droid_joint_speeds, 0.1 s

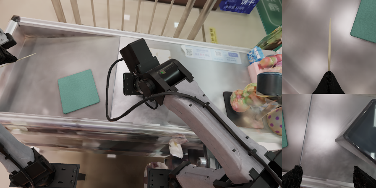R joints 38 83 76 -58 13 27, 288 -50 193, 46 7 -88, 15 -99 0, 61. L joints 39 122 104 -70 35 88, 384 416 108, 37 -44 -82, -77 -64 -1, 1. Camera -3 1 708, 44 -11 -89, 4 -99 14

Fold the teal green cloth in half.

[0.18, 0.19, 0.01, 0.15, 0.08, 0.12, 0.35, 0.00, -0.02, -0.02, 0.01, 0.00, -0.01, 1.00]
